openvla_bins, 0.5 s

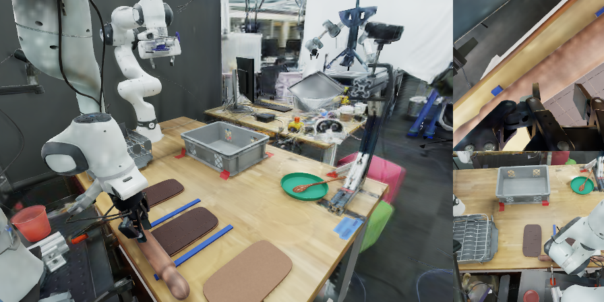R -231 229 626, 17 88 44, -2 -44 90, 43. Camera 546, -5 -90 -43

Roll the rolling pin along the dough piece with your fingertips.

128 128 128 128 125 125 121
